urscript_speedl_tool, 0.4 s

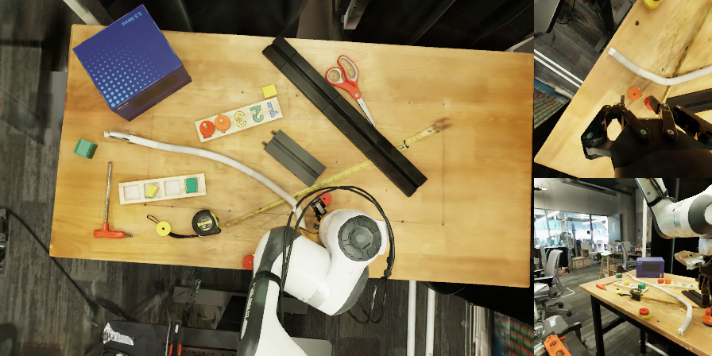R 143 965 -50, -1 100 0, -57 0 82, 54. Camera 1023, 0 100 7, 100 0 0

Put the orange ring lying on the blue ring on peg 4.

speedl(in_tool([0.001, 0.002, 0.041, 0.01, 0.00, -0.14]), a=5)
rq_move(90)
